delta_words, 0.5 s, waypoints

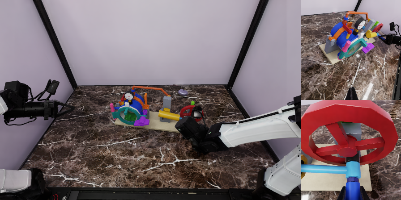R 189 551 454, 14 51 85, 98 2 -17, 17. L -339 413 443, 83 38 41, 55 -41 -73, 0. Camera 634, -1 65 76, 100 2 0

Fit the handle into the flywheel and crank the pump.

R left 4 down 1 away 1 tipaway 0 close 17 L right 0 tipaway 0
